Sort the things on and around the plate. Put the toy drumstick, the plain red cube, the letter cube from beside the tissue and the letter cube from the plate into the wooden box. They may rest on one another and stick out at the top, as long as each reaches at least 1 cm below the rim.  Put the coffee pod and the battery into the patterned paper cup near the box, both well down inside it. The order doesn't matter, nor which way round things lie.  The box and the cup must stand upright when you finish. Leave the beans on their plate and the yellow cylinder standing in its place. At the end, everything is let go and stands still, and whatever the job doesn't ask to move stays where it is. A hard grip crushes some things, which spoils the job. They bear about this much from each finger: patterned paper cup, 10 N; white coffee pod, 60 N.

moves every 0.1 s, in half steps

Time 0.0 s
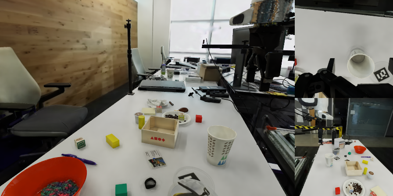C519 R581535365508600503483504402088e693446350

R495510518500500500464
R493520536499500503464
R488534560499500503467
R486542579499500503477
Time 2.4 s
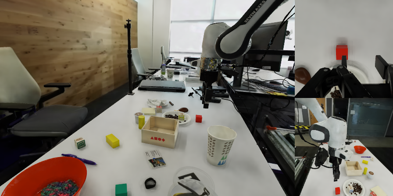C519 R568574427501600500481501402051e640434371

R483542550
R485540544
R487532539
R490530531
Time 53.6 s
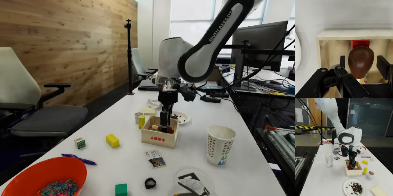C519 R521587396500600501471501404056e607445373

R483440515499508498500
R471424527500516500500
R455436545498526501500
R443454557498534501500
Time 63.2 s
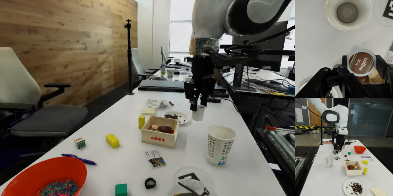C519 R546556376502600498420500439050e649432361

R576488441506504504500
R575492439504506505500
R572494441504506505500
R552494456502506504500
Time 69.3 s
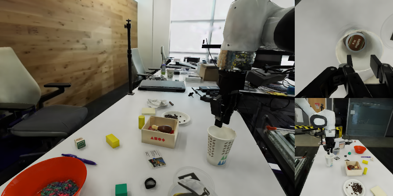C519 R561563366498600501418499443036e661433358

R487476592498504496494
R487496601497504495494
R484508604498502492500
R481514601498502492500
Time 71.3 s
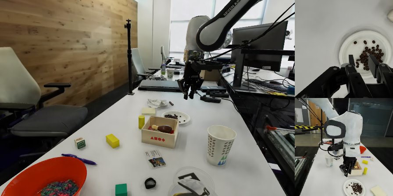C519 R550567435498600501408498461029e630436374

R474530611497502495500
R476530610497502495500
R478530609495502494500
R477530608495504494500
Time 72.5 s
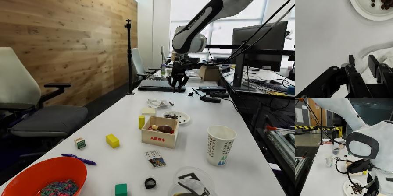C519 R542571476498600502404498472030e610450393

R483538578496500495500
R484546567496500495500
R486548555496498495500
R486548551496498495500
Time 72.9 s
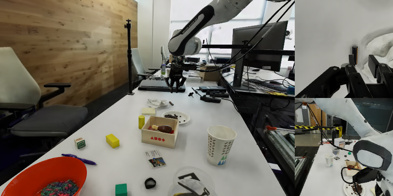C519 R540576487498600502403498476030e606457399

R487544543496498495500
R491544533496496495500
R493544523496496495500
R495542518496496495500
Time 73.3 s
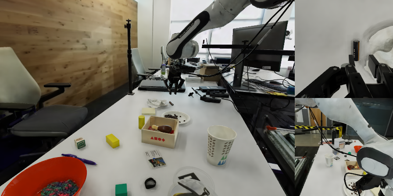C519 R539579491498600502403499477030e603461402

R496540515496494495500
R496538515496494495500
R495538513496494495500
R495538513497496497500
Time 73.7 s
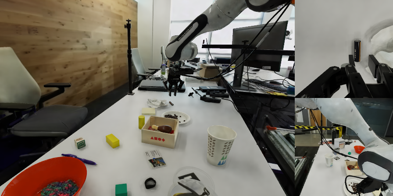C519 R539582492499600502403499477030e602463403

R496534511497496497500
R496528511497494497500
R496522511497494497500
R495520509497494497500
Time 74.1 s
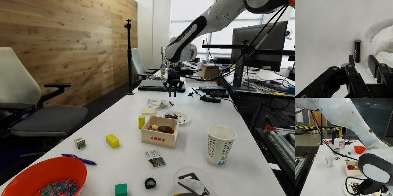C519 R539584492499600502403500477030e601464404

R497520508497494497500
R498520505497494497500
R498520505497496497500
R500514504
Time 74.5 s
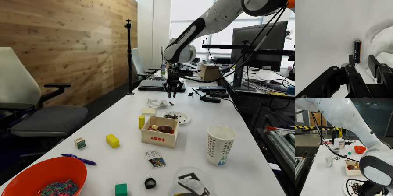C519 R539585493500600501403500476030e601466405

R500506504
hold
R503496501
R504494498
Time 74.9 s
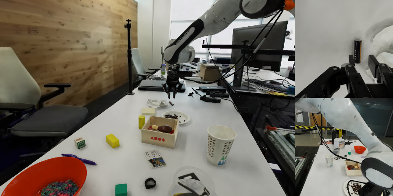C519 R538587493500600500403500475030e600467406

R504496498
R503498497
R503498497
R503498497
R502498495
R502498495
R502498495
R502514495
R502528495
R502538495
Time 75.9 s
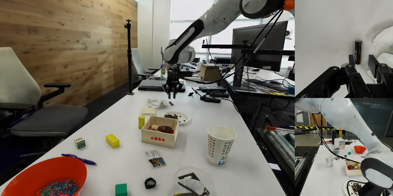C519 R539587493501600499403500475030e600468406

R499542498
R496542502
R494534505
R493530508
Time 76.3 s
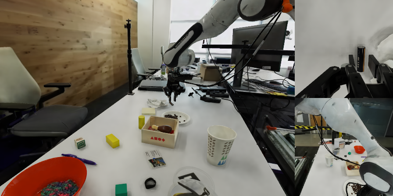C519 R539592492502600498403501475030e599469406

R491528509
R491528509
R491530509
R491528509
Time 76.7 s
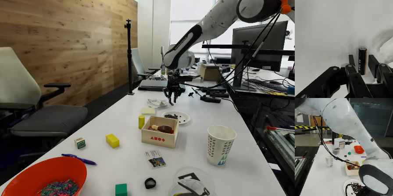C519 R540594492502600498403502475030e598470407

R489522509
R488516508
R488512508
R486512509
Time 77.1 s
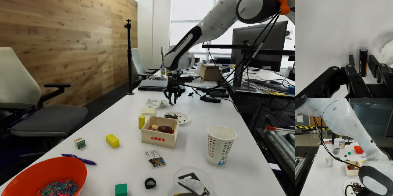C519 R540595492502600499403502475030e598471407

R488512508
R490510507
R493508503
R497504503
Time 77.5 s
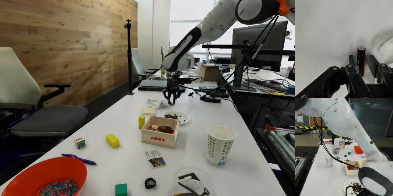C519 R538597492501600500403501475030e597472407

hold
hold
hold
hold
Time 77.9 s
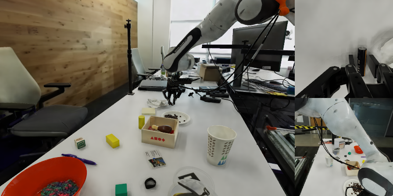C519 R539597493501600500403501475030e597472407

hold
hold
hold
hold
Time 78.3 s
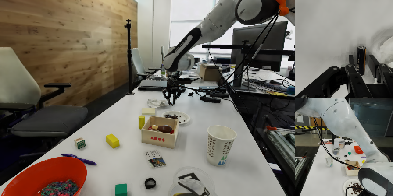C519 R538597493500600500403500475030e598472408

hold
hold
R501500497500500500470
R501500497500500500470
R501500497500500500473
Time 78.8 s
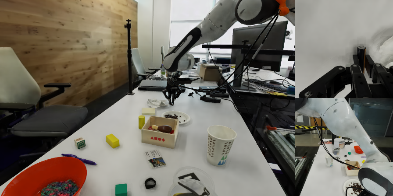C519 R538597493500600500403500475015e598472408

R502500499500500500483
R502500499500500500486
R502498499500500500486
R502482499500500500486
R502464499
R502434499
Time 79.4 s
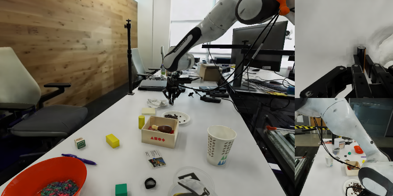C519 R538595493500600501403500475014e598471407

R503410497
R509396485
R516390477
R524402456
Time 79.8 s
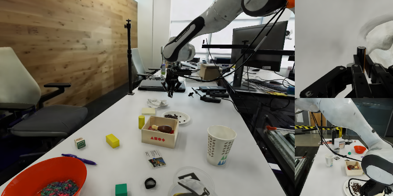C519 R536582493497600500403497475014e601465404

R531418433499500494490
R538440410498502492490
R542454395498504492490
R545466387498504492490
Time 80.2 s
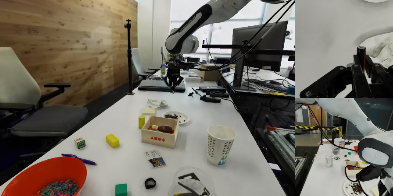C519 R537573483498600499404498473014e605457398

R545474387501504493490
R546476391503504497490
R545480393505506497490
R544480394505506497490
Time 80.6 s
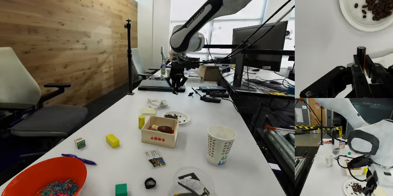C519 R540571468499600498404499473014e611449390

R544478394505506497490
R542478395504504498490
R540478396504504500490
R541478397504504500490
